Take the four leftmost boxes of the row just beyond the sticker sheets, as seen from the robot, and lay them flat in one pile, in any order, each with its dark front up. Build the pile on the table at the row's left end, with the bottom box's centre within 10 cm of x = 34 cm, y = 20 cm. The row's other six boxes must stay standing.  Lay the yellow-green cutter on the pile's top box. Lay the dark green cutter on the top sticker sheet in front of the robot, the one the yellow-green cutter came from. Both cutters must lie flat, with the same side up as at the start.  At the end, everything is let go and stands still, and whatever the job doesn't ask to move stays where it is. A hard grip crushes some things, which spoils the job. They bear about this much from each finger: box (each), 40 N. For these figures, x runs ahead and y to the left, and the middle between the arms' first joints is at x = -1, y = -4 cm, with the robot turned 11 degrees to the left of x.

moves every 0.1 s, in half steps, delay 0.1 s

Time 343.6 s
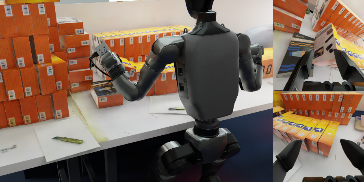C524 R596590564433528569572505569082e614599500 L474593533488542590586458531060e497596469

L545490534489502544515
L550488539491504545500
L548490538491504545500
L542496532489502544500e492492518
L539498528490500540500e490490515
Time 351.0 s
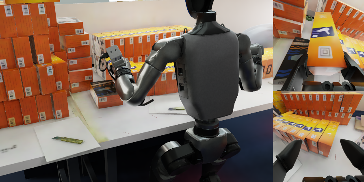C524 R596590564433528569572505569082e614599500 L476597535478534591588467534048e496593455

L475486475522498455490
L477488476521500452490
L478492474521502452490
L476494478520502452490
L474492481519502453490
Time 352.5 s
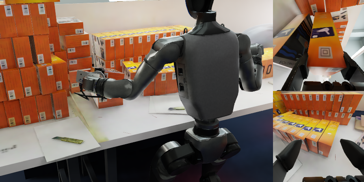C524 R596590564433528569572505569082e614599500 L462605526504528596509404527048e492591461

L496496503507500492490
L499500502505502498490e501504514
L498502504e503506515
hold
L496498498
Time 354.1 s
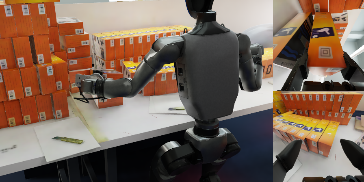C524 R596590564433528569572505569082e614599500 L461607527506525597506403525048e491590464

L500518504474500502534
L501524503467500502527
L500520500467500502508
L502514480479502505500
L503504465493502508500e507506488
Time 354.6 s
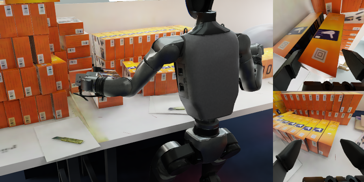C524 R596590564433528569572505569082e614599500 L461612525505546589508411546081e491591465

L503498470501502507500e508506490
L502496471501500507500
L505502471499498506500
L506500472501496507500
L506494481503496506500
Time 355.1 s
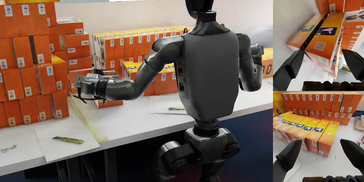C524 R596590564433528569572505569082e614599500 L462612518502547588513413547081e493592461

L504492484503496504500
L502494492
L507488495500504512500
L512482495500510521500
L512486495499510518500e502496480
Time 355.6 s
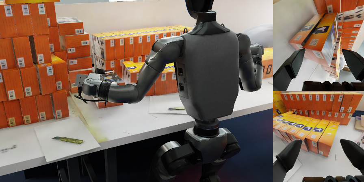C524 R596590564433528569572505569082e614599500 L463609515500546589520413545081e495593459

L506498497498506508500e500496484
L504506502
L503506504
L502506501
L500506500
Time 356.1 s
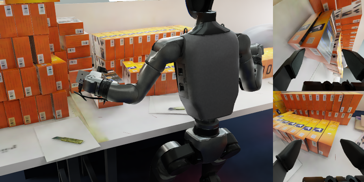C524 R596590564433528569572505569082e614599500 L464608515500546589525414545081e495593457

L500504500
hold
hold
hold
L515494490506502515472
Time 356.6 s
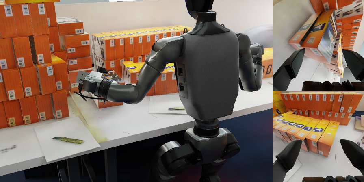C524 R596590564433528569572505569082e614599500 L464608515500547588525414545081e497594456

L531488481508506532472
L545474484507506545484
L549464495505506549500e547516460
L555458516503508549500e538510468
L558458539499510547500
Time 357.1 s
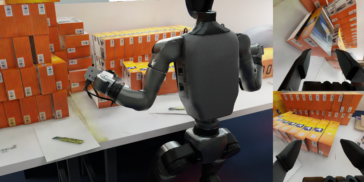C524 R596590564433528569572505569082e614599500 L473604513492543590550423541053e504598453

L544468536502508530500
L537480541497506526500
L537488552493506526500
L540490561492506527500e493506533
L538498564490508526500e492504539
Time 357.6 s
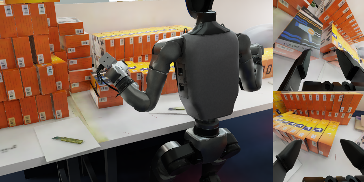C524 R596590564433528569572505569082e614599500 L482598524488541590569438537053e506600457

L538502569488508526500
L537504575488508526500
L528508549490506518500
L525512550490506518500
L526514560488506521500
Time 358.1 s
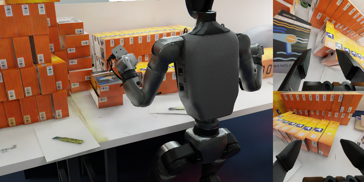C524 R596590564433528569572505569082e614599500 L488598537486544589581453536053e504600467

L529512575488508526500
L521514553490506518500
L519516549490506518500
L522514551490508518500
L522510555492508518500
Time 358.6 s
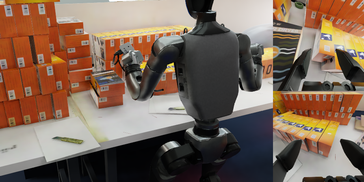C524 R596590564433528569572505569082e614599500 L493600551483548586589471534053e503598477

L521512546493506517500
L513508530496504511500
L511504526496504511500
L511502526496504511500
L509500525498504512500
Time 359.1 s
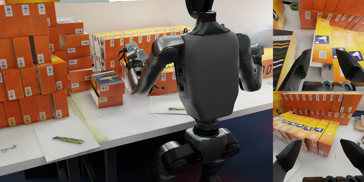C524 R596590564433528569572505569082e614599500 L495602558482551584593481531053e503596483

L509500521499504511500
L507498520499504511500
L507496520499504511500
L507496520499504511500
L505496516500504509500
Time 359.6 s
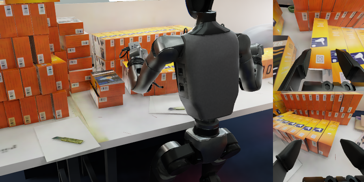C524 R596590564433528569572505569082e614599500 L497603561481552583595489529053e502595486

L503494511
L502492508
L503490506
L502490505
L502490505
L502492505
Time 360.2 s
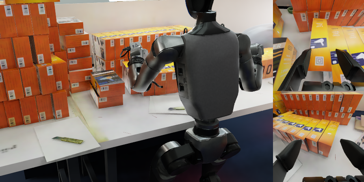C524 R596590564433528569572505569082e614599500 L497603562480552583596492528053e502594487

L503494504
L504498502
L502498501
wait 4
L502518501
L502534501500498500500
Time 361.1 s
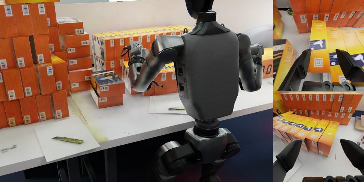C524 R596590564433528569572505569082e614599500 L497603563480551584596492528053e502594487

L499542497
L498538495
L484524491
L474520486496500503500
L475520484494500503500
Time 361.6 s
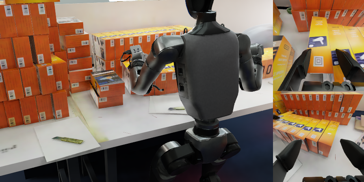C524 R596590564433528569572505569082e614599500 L496607563480549585596491528053e502595484

L476520485490498510500
L474522486490498515500
L475522487489498517500
L483520489487498525500
L490518492484498530500
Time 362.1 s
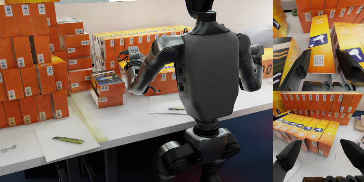C524 R596590564433528569572505569082e614599500 L492608561475549583596502528053e500594484

L489504494483498534500
L489492496484498533500
L489490494490498522500
L491496495496498511500
L491500495
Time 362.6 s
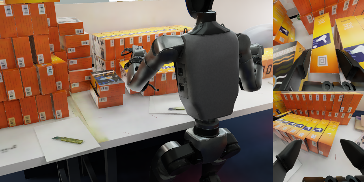C524 R596590564433528569572505569082e614599500 L491607561466550579594522527053e499593486

L492500498
L492500498
L492502498
L492502498
L495502497
L496502498
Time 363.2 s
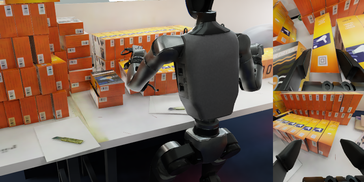C524 R596590564433528569572505569082e614599500 L491607561465550579593523527053e499593486

hold
hold
L489506494497500485515
L481510489493498471515
L485518490494498458508
L498524492494500453500
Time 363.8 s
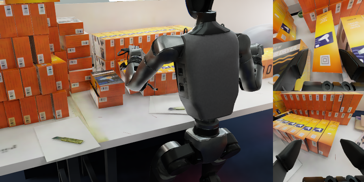C524 R596590564433528569572505569082e614599500 L488609559469556577595513528067e498592485

L502514496498500467500
L506514497497500473500
L510514499497502473500
L513516498496502470500
L512510500497504476500
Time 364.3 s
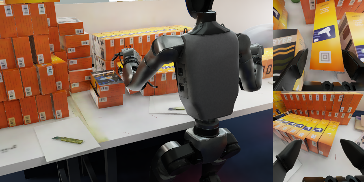C524 R596590564433528569572505569082e614599500 L487612558480563575595495530067e497592485

L509508500499504472500
L509510500499506465500
L506506501498504471500
L504500502498502483500
L504498502499502493500
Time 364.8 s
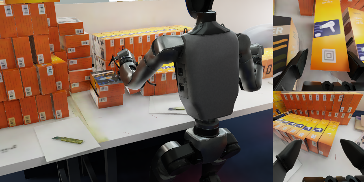C524 R596590564433528569572505569082e614599500 L488615558494568573593477529067e496591486

L504496502
L504496502
L504496502
L504496502
L504496502
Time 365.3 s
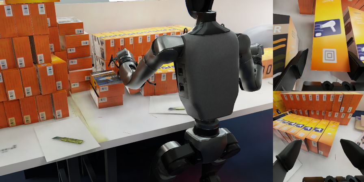C524 R596590564433528569572505569082e614599500 L489615558496568573593476528067e496591486

L502496501
L502496501
hold
hold
L505496503502500501460
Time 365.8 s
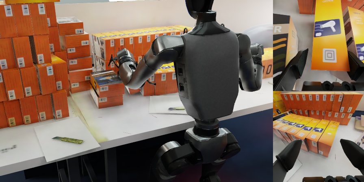C524 R596590564433528569572505569082e614599500 L489615558496568573593475528067e496591486

L510496503502500501460
L506500501500500500460
L506500501501500498460
L502490501501500498460
L500478500501500498460
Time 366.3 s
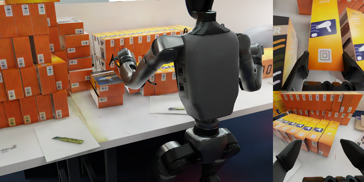C524 R596590564433528569572505569082e614599500 L489614558495568573593476529049e496590487

L498462499
L495446502
L492438502
L491438500
L484440487513502489490
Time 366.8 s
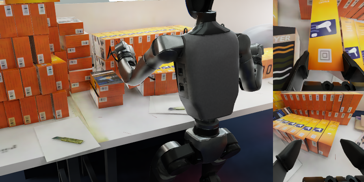C524 R596590564433528569572505569082e614599500 L488605558495568573593476529048e494588487

L479442475523504479490
L476444461531504469490e462494440
L481446455532506463490e464494432
L481444451532506458490
L483442447532506454490
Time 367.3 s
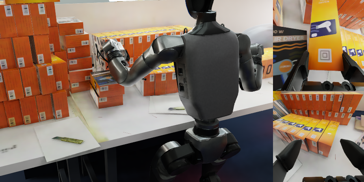C524 R596590564433528569572505569082e614599500 L482596548510556583586453522048e489585478

L474452440526504453490
L470462434521504452490e479480434
L468470434517502452490e480474437
L465472435515500451490
L465476444513500448490
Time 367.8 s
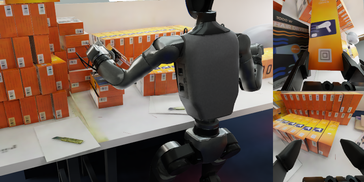C524 R596590564433528569572505569082e614599500 L475590534526540588565425514048e485582466

L461488447507498449490
L471496466504496468490
L471508475499494468490
L470508479498496467490e486460497
L471512482497494473490e486460497
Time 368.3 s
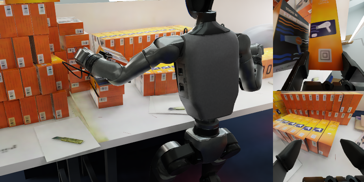C524 R596590564433528569572505569082e614599500 L469589526535529589540409513048e482576464

L474518488497494473490
L483514498499494472490
L477514496496494475490
L482518490493494480490
L486520488494496490490
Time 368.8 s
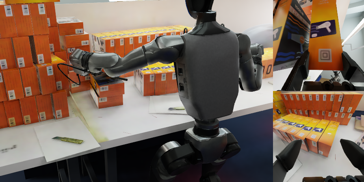C524 R596590564433528569572505569082e614599500 L465591526537524590523404516048e480571467

L492522489496496495490
L494518494
L495514497
L496512495
L496506495
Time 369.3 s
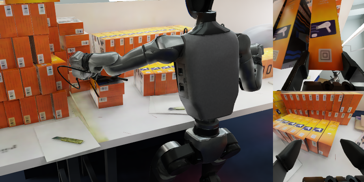C524 R596590564433528569572505569082e614599500 L465595525536525590521404519048e480570469

L496500498
L497500496
L497500496
L497498496
hold
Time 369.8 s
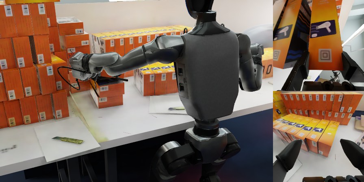C524 R596590564433528569572505569082e614599500 L465595525536525590521404518048e480571469

hold
hold
hold
hold
L501506503485500506535
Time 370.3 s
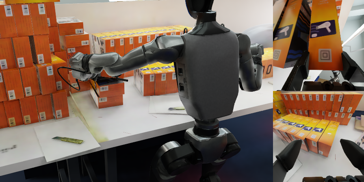C524 R596590564433528569572505569082e614599500 L464595525536525590521404518048e480571469

L503514506470500513535
L505520503459502516527
L507516499459502516508
L507514479474504513500
L505504462492506511500
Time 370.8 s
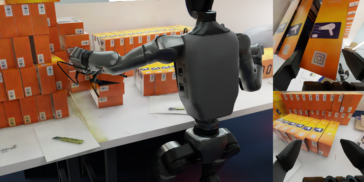C524 R596590564433528569572505569082e614599500 L465598524532549581530414541081e480570467

L502502467498504508500
L505492475503502506500
L508492477505498507500e507502454
L507496474505498507500e509502450
L507488488508498507500
